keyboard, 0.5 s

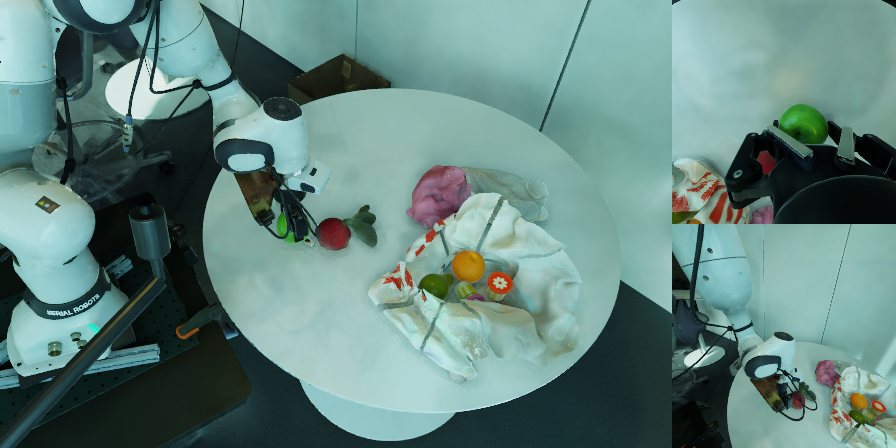R -98 954 779, -1 100 1, -40 -1 92, 85. Camera 999, 0 77 64, 100 0 0

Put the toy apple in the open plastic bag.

> r3 x52
